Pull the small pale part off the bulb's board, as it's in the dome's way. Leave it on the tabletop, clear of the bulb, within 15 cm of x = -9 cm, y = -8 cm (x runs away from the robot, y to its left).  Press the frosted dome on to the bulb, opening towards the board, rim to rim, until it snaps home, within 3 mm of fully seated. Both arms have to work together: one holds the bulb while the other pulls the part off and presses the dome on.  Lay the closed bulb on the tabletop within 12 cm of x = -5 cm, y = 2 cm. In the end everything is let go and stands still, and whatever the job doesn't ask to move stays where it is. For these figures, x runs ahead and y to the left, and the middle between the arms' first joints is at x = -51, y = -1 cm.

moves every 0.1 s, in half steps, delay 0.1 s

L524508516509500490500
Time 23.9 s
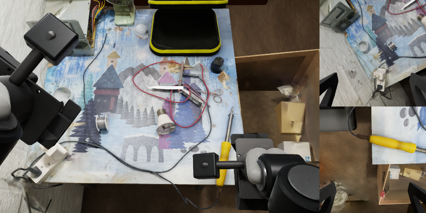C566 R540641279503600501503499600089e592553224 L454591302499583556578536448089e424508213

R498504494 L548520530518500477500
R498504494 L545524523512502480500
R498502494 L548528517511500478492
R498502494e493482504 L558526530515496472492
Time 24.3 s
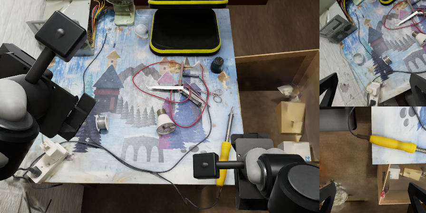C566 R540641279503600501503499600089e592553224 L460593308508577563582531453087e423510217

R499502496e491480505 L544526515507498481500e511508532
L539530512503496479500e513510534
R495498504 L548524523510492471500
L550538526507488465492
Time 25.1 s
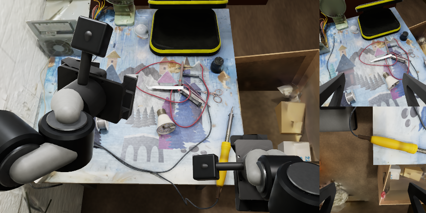C566 R540642277502600500502500600089e590550224 L479602318528559576595497468070e427517234

R499498506 L534542513499482467500
L533540512499480467494
L534536513500480466500
L530540508499480467494
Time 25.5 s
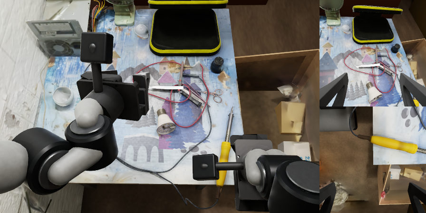C566 R540641278503600501502499600089e590549225 L485610321530551580595475481063e428526243

Re493484504 L526542507499480467500
Re490482503 L522540505499478467495
R500496503 L521542503497478469500
R499496506 L521542501497478469495
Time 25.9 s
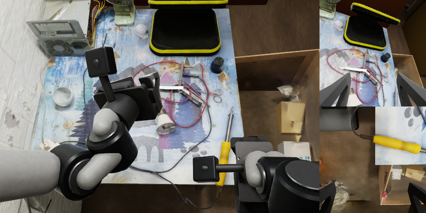C566 R540642277503600500502500600089e589547225 L490616323530544585588453493056e426539251

L521542501497476469500
R500506518499514506500 L519542497496478467494
R496512539498526510500 L516542497496478467500
R495516551497532513494 L513540497499478467494
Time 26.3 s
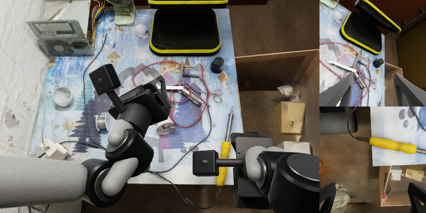C566 R540641281500600501508499600089e589548226 L493623323525538589575435507049e425554256

R492522540496532514494 L515540496499478467500
R495522541496532514492 L515540493497480466494e493604498
R496520542496532511500 L512540493497480466500e494608489
R495520544496532511494 L505542488499478467494
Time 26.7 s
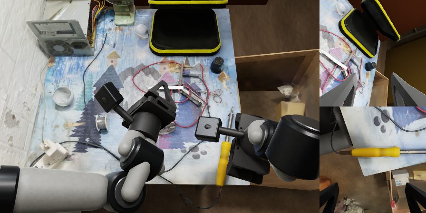C566 R539644291491600501530502595081e588555232 L496629324520533592556419517042e424572256

R489520543496532514500 L500544484499478467500
R492520543496532514493 L507536486500480466494
R493520542495532512495 L507534486500480466500
R490520542495532512494 L507534481501482463494e503610448
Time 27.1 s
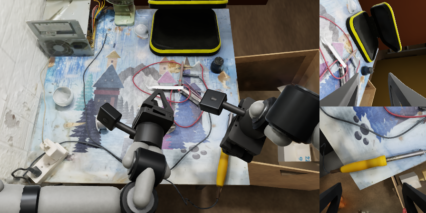C566 R538646302482598503550507586073e586563237 L495637323512530595533409524034e424590252

R486520543496532514500 L505536478501482463500e505614434
R482520538496530514494 L501542473498482463494
R481520534496530514500 L497544471496484464500
R475520529496532514494 L495532475501486463494
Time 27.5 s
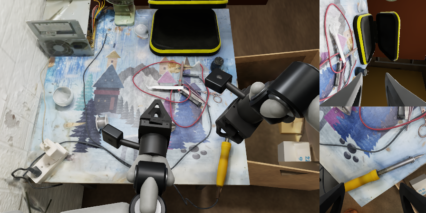C566 R536649311474596507567513573066e583572241 L495643320506527596506404526027e425610240

R472520529496532514500 L490532475501486463500e515584402
R456524529495526512500e465542527 L483540467498486463500e514580389
R442526533495522509500e456538534 L484542459496488461500
R426520530498518510500 L482534460496492461500
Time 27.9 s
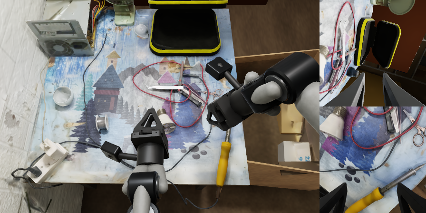C566 R531653318468594511580520557062e579582245 L492649316502524597478405524022e427624223

R415516523498514510500 L476526465498494463500
R444516508497510505500 L482516476499496477500e513528422
R447516502497508505500 L483518473496498477500e517524418
R447512505498510504500e470516514 L484514472495500473500
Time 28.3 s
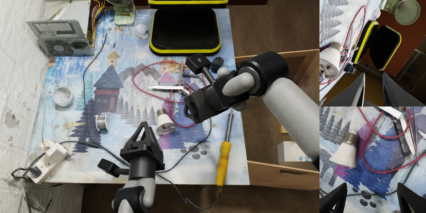C566 R518656323465593514584524549062e570589250 L488653311504525597458412524022e427630206

R444512505498510504500e469512516 L483510473497500474500
R462506501 L487510482498500488500e513508450
R471502503500504503500 L490504485498500488500e523510450
R474506503 L493500485498502486500
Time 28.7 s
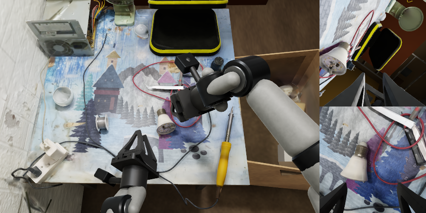C566 R511657324464592516586526544062e566592252 L485656306508526596447419526022e428632195

R470506502498504504500 L491498486498502486500
R473506502 L490502488498502491500e519504461
R479506499498504501500e492490509 L493502488498502491500e531508459
R484504500e495484509 L497500490498500491500
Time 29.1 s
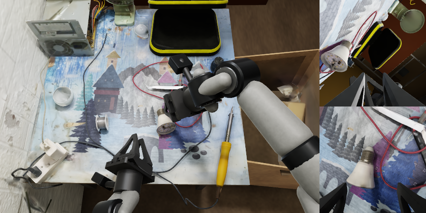C566 R506659325462591517587528541062e563593253 L482657304511527596441424528022e431633187

R487500500 L499496493499500493500
R493500504500502500500 L493494498501500494500e528504474
R487500503 L495496497501500494500e533506470
R486500502498502501500 L495498494499500493500
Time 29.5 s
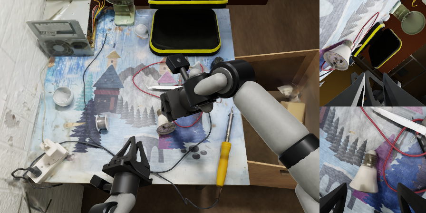C566 R504659325462591517587528540062e562592254 L481657303513527595439427529022e434633183

R490500501e498478510 L500494497
R494500499e501478507 L498492501
L503494500e515502493
R505496503 L503494500e515502493
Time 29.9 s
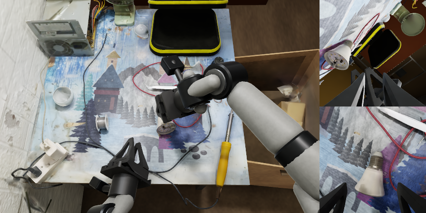C566 R502660324462591517587529540062e561591255 L481657302514528595437428530022e436634181

L498494501
L500494503
L500496503
hold
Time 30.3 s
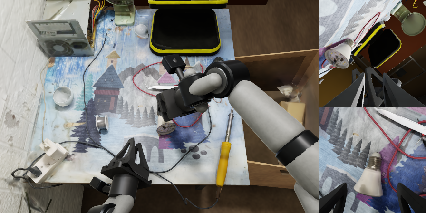C566 R502660325463591517587528540062e561590255 L482657302514527595437428530022e438634180

hold
hold
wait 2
R487528503505506488492
R477554506511512475492
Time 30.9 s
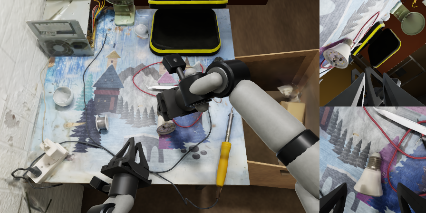C566 R503660325464591518588528539060e560588256 L482656302514527595437428530022e438634180

R468558508513510471490e409400550
R470536530515508474495e391424541
R474518547516506484493 Le513502494
R465526527509502492500 Le515502493
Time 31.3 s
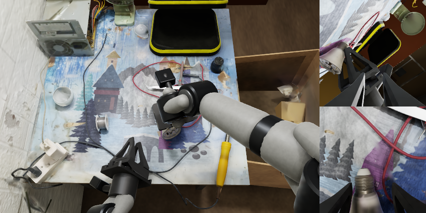C566 R501673326483595525594509532048e546576262 L482656302514527595437428529022e438634180

R470530499503500497493 L500504497
R478520489500498500495e471500503 L500502497
R487504497500498500460e477486504 L504502499506504513500
R487494503501498502460 L506502501510508528500
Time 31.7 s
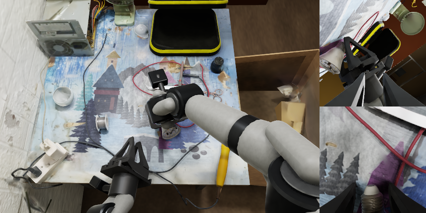C566 R498678327485595527595506532033e539578263 L481656302513526595438427529022e439634180

R484492503501500502474 L508502501512510537500
R489498499500498500476 L511498501514510535500
R489498499500498500476e483488501 L508500504513510534500
R489498499500498500476e480484501 L507504502511510535500e463492531
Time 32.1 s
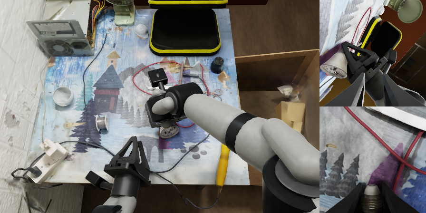C566 R497677328485595527595506531025e538576263 L483656303514521597458413525022e435633182

R489482512506506513490 L507500502512508537500e463492534
R492468522509514526490 L505498503515508537500
R506464526507520530490 L505500506514508535500
R519468529506520529490e535476495 L507500505514506535500
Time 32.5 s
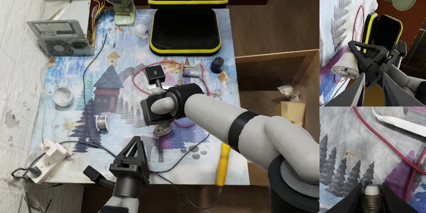C566 R493673329475591531595517528025e540574263 L484656303515516597482403519022e429632188

R515468524506520529490e535478495 L508500504514506535500
R505464519506518529490 L510502502514506535500
R506470511506518532490 L508504504512506537500
R510472509507520530490 L507502505512504537500e485494536
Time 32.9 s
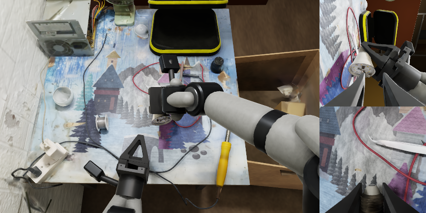C566 R493665335460582540592536517025e547571262 L485656304516510598507401509022e427632192

R514480504506520529490 L508500506514504535500e487494537
R508482501504520530490 L506498508514504535500
R507484496503520531490 L506498508514502535500
R509484495504518530490e552528475 L511500507514502535500
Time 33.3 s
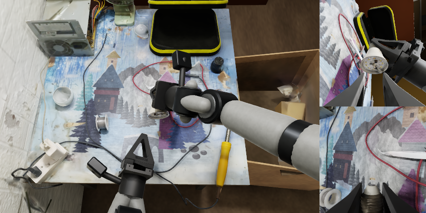C566 R493659337449570550583555509025e556571259 L487656305517505598532405499022e425631198

R509486492506518532490e554536471 L510500509513502534500
R514494488504520530490 L510496512513502534500
R512498483502520530490 L512494514515500534500
R506492485502518530490 L513496513515500534500
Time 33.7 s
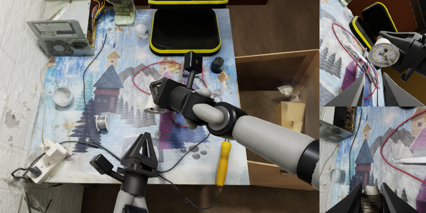C566 R493653337442554561569572503025e565577254 L488656307518500598554417490022e426631202

R501486489503518531490e533544468 L513496515514500533500
R505486491504518530490e533552465 L513494518514500533500
R508510485498512517490 L509494514509498521500e525512492
R506530479494504505490 L509496514506498511500e532516482
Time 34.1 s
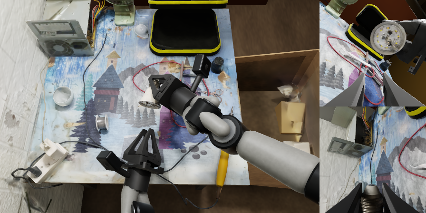C566 R493646338440537570553585500025e571583249 L490656309519495598572432483022e428631206

R500518487 L507500512502498506500
R499512490e505520491 L510498512504500507500
R498510491e504522489 L503500513502500509500e527512485
R501520489 L502500514502500509500e532514479
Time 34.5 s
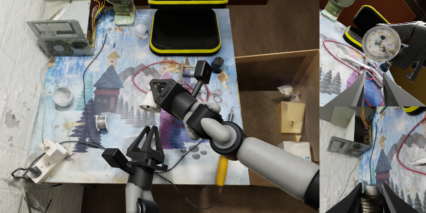C566 R493646337440536571551586499025e572586247 L491655311519494598576437481022e432633205

R501518489 L508496509504498505500
R502506499 L514498507504500505500
L508500506
Re502516493 L504500505e522508482
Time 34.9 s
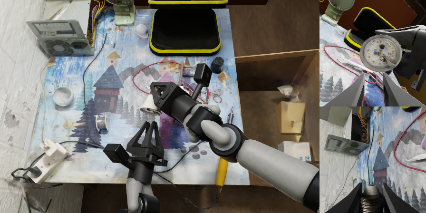C566 R493649335440538570551586498025e572587246 L491655314518492598578441481022e436635202

Re502514493 L503496503e522508482
hold
L504500499
R503498503 L506498501
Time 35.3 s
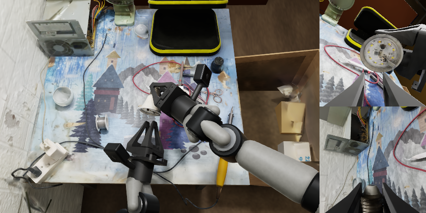C566 R493649335440538570551586497025e572589246 L491656314519492598579441481022e438635201

R501498502
R499500498
hold
hold
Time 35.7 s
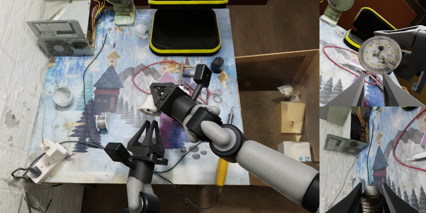C566 R493649335440538570551586497025e573589246 L492655314519492598579441480022e439635201

hold
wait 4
R501498504502498512490 L503496500497502487500
R502496509505498522490 L504494502494502474500
R505498512506498529490 L504490505493502467500
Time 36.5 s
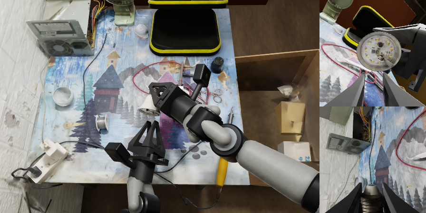C566 R492648336437535569548588499025e573590245 L492655314519492598575437480022e439636200

R506506511504500530490e499540483 L505490506495502465500e523506481
R502504506503500519490e497536484 L503494503495502478500e522506482
R498506501503498519490 L500496503495500478500
R494500502504496523490 L498494504494500474500
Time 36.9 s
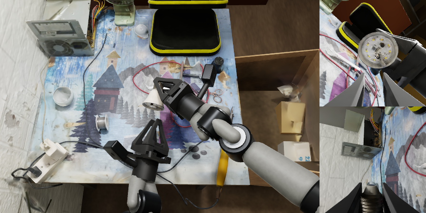C566 R494648338432522570533594502025e573595242 L494654315520492598561423481022e443636198

R498500507504500520490 L498494504495500478500
R497498505504500520490e491532489 L499492506496500477500
R490494501506498529490e486540486 L501494504493502470500
R493502498504498520490 L498494504495500478500
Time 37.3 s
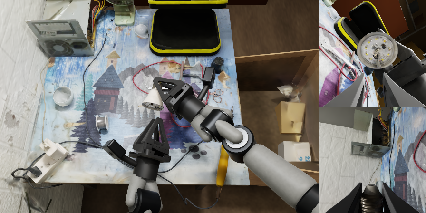C566 R494647339429510570519598506025e572599241 L495653315520493598547413484022e444637196

R493508495499498508490 L495494504499498493500
R492498499 L494500502
R493492501 L496502501
R496494501 L494500502
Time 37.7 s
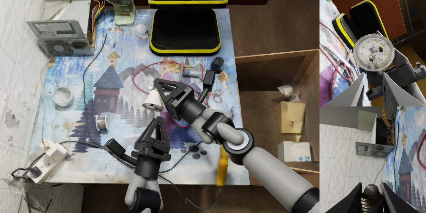C566 R494649339428506569514599505025e571602240 L496652315520493598541410485022e445637196

R496494501 L494500502
R496496501 L496500501
R496498501
hold
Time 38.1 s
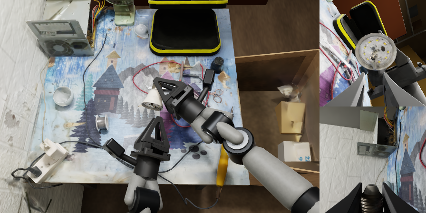C566 R493648339428505569513599506025e571602240 L495652315520493598542410485022e445637196

hold
hold
L498496510500500497500
L497494521
L498492525500500497495
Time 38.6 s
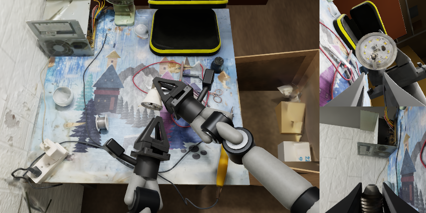C566 R493648339428505569513599506025e570602240 L495652316519493598541410485022e445637196

L501492523500500497495
L507498518
L506502516
L505500512
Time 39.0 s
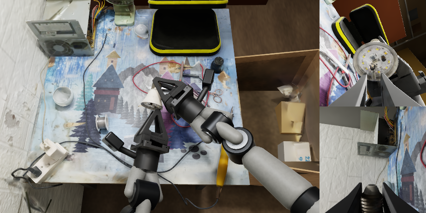C566 R493648339428505569513599506025e570602240 L495651320518492598540409486017e446637199

L501498507
L501502504498502501484
L501502502498502501484
L501500502500502500495
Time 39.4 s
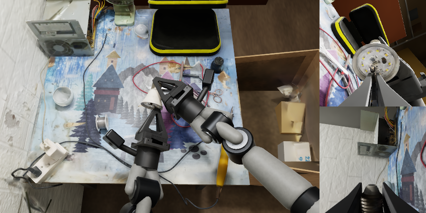C566 R493647339428505569513599506025e570602240 L495651321518493598540409486005e447637200

hold
hold
hold
hold
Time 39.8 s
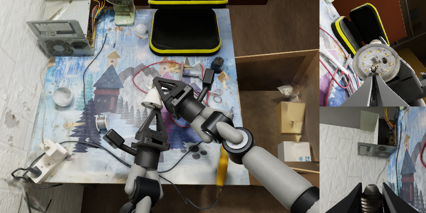C566 R493647339428505569513599507025e570602240 L495651321519493598540409486004e447637200

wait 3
L497500487
L495502475
L493504464
L492506462
L493512464493500516497
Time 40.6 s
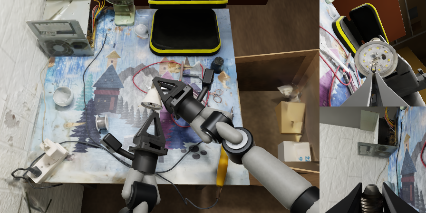C566 R493647339428505569513599507025e570602240 L494651318520493598540409485004e444637197

L497514466489502530497
L497520474487504537497
L499524480489506537497
L503528485491506536497
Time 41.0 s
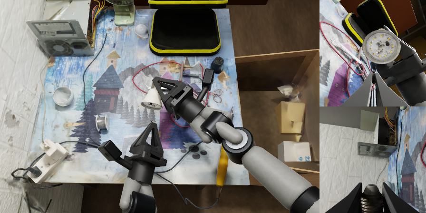C566 R493647339428505569513599507025e570602240 L493654312522503597557418490004e439636195

L508530485491508536497
L515534487491512536497e501500494
L514538488491512536497e508502491
L514538488490512532497
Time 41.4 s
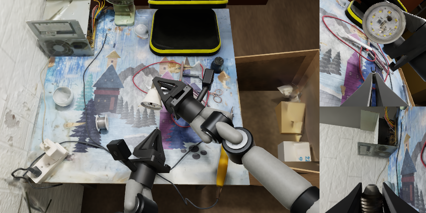C566 R493647339428505569513599507025e570602240 L496661309528515595575435488004e435635197

L514534491490514532497
L512528495491516533497e501500504
L512530490490516535497e507502499
L511526488487514531497
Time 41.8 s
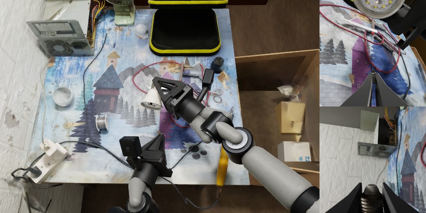C566 R493647339428505569513599507025e570602240 L499668308534530589587453483004e435635198

L508514494489514530497
L503508500492516530497
L503514497490516529497
L500508500495508519497e514504498
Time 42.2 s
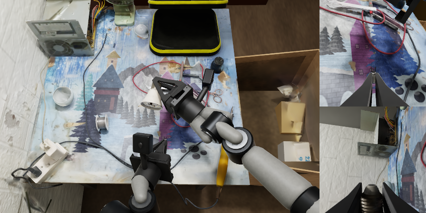C566 R493647339428505569513599507025e570602240 L500673306536545582592470475004e435635199

L497502503499504511497e522506489
L502510499498504510497
L500516497496506511497
L502514499497506513497e519506495
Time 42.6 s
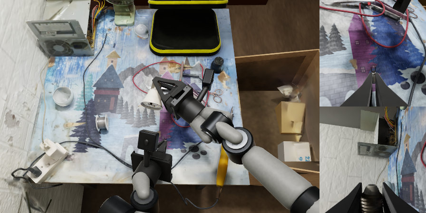C566 R493647339428505569513599507025e570602240 L500674306536551578593479471004e437635200

L500514500497506513497e525506490
L500510497497502505497
hold
hold
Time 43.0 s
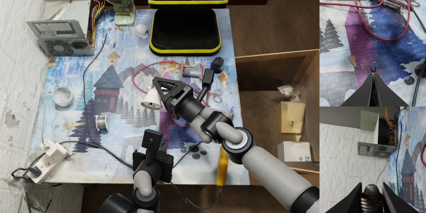C566 R493647339428505569513599507025e570602240 L500677306536555576593484467004e439636200

hold
hold
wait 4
L500500500500500500519
L500500500500500500519
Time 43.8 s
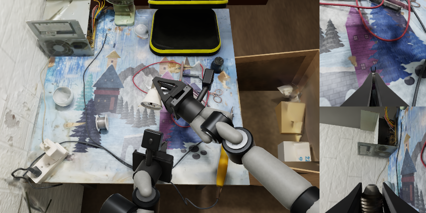C566 R493647339428505569513599507025e570602240 L500677306536555576593484468005e440636199

L500500500502500499516
hold
hold
hold
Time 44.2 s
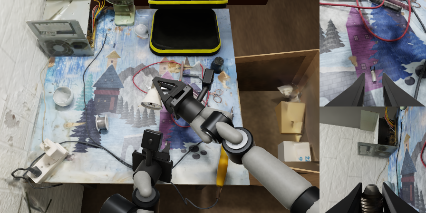C566 R493647339428505569513599507025e570602240 L500677306535554576593484468021e439636199

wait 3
L478466511500498503500
L456432519499496506500
L439430530499492508516
L436456532499490508516e510504502
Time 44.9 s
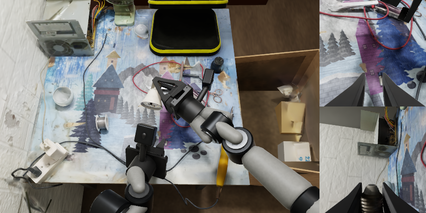C566 R493647339428505569513599507025e570602240 L495668308533555577594486470024e438636199

L436480527496490508510e519506497
L440484524495490507516
L442482527495490504515
L437484531495488507509e520504515
